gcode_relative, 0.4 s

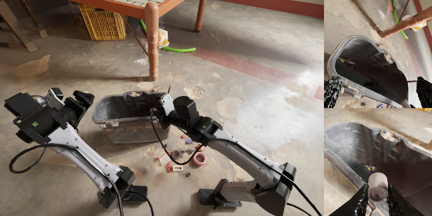R 285 91 337, 59 69 -42, 75 -66 -2, 26. L 236 360 427, 87 -9 -49, 34 -62 71, 94. Camera -101 56 850, 62 2 -78, 4 -100 1

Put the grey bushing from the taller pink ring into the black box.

T1 G91 G1 X36.1 Y40.8 Z-23.9 A-0.8 B0.8 C-0.1 S14.9
